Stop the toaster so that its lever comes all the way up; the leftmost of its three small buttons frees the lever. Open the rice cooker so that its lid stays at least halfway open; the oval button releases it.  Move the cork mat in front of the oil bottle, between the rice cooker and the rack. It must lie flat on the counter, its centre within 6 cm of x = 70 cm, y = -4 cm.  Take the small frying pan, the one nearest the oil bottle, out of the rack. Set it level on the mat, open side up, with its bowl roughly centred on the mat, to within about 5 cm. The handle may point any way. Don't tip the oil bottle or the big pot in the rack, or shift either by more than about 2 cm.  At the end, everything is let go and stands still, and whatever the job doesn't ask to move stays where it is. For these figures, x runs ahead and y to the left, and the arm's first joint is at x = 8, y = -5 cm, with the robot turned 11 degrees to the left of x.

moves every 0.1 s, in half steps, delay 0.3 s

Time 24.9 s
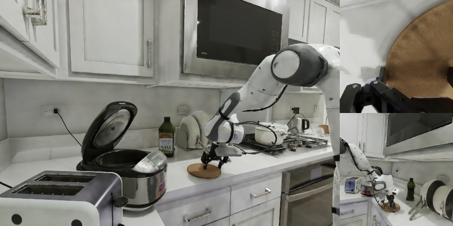C505 R559606476485596523403491476086e596482366

R495520525501502492500
R497522527501502492500
R497522527501502492500
R500500500500500500500
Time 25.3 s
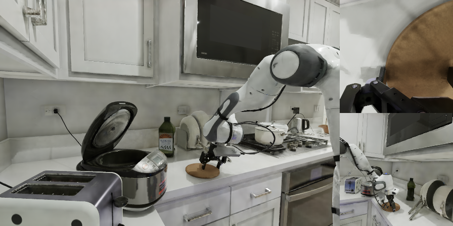C505 R557606476485596523403491476086e595482366

hold
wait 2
R501500506
R503500508
R503500508
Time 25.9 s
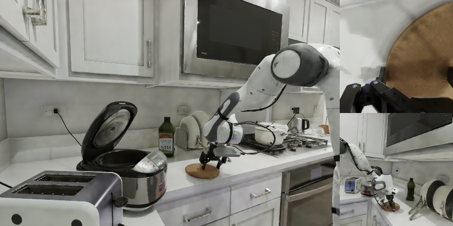C505 R557606475485596523403490476086e595482366

R503500508
R503500508
R501500508
R503500508
R503500508
R501500506
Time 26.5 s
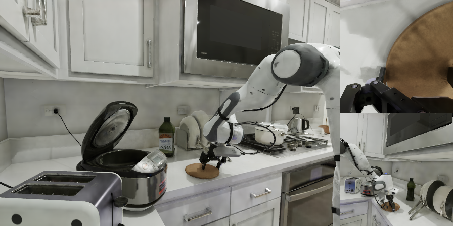C505 R557606475485596523403490476086e596482366

R501500506
R499500506
R499500506
R499472506
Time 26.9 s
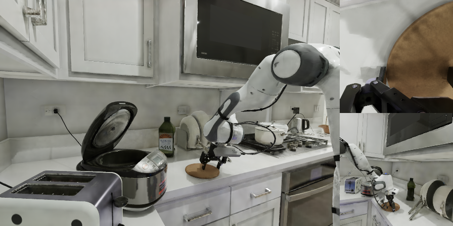C505 R557606475485596523403490476086e596482366

R501442506
R522412542510492501489
R544390573519484504489
R566388602525474505477
R578396621529468504486
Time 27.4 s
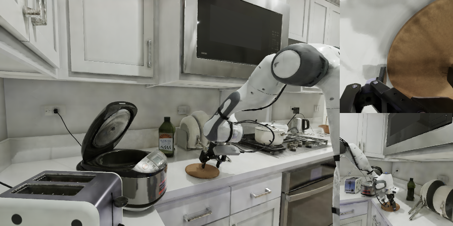C505 R557601479486596525404493474083e597482366

R575410623531466506476
R564422623531466504487
R541444600525472503484
R523462580518478502493
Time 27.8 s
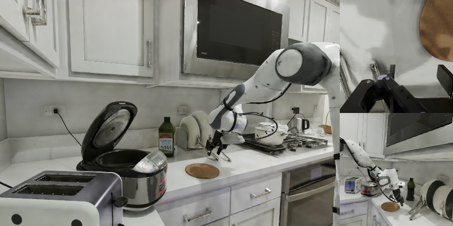C505 R570585496480590538408497461060e600482367

R502482548508486503495
R489492526504490503500
R483496510501494504500
R484496504501496506500
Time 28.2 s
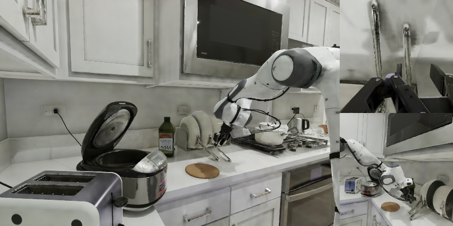C505 R578578509476586546413502451044e601483370

R486494502499496506500
R490492501499498506500
R492494501
R496496501
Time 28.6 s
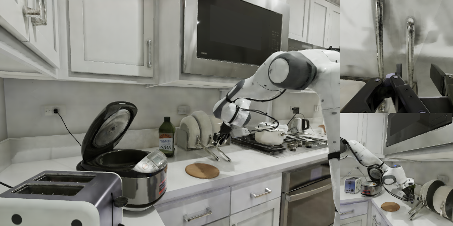C505 R577578511475585546414502449044e600484372

hold
hold
hold
hold
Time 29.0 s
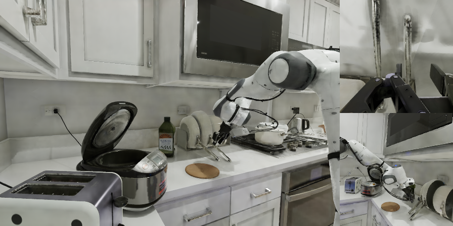C505 R576577511473585545414500449044e600484372

R485504522508498501500
R470508546515498504500
R452514579523498507500
R443520602531498506500
R439526617533498506500
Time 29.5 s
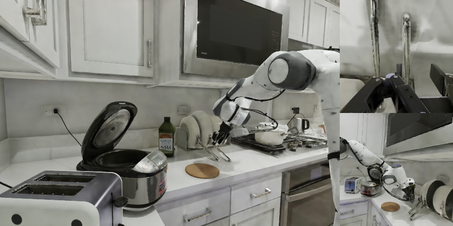C505 R574577512471583547415499448044e599485374

R437530623533498506500
R447534616527500505500
R456538609522502501500
R467540591516502500500
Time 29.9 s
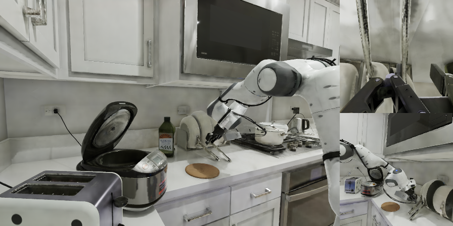C505 R563580525464574557416502445044e594492383

R474540578512502498500
R482532563508504497500
R489524552506504497500
R492510535506504497500
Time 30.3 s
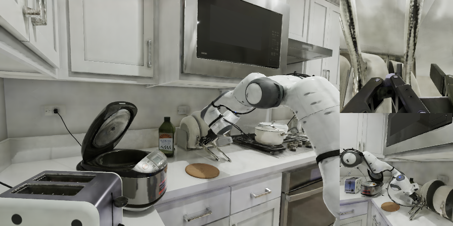C505 R557587537462569561417504444044e591501393

R497500523506506497500
R500494514504506497500
R501492510504506497500
R503492508504506497500
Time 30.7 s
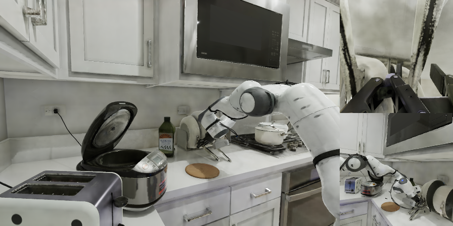C505 R555591542462569562417505444044e589506398

R503494506502506498500
R501496504
hold
hold
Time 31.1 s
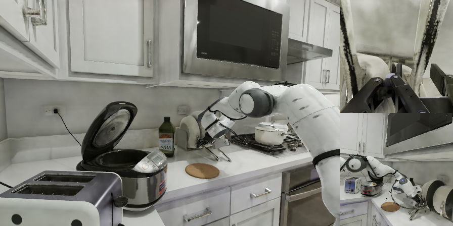C505 R555590543463568563417506445044e589507398

hold
hold
hold
R504500499
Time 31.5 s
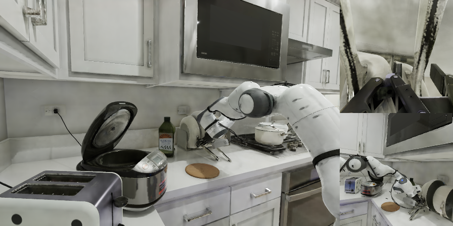C505 R555590544464568564416506446044e588507398

R504500499
hold
hold
hold
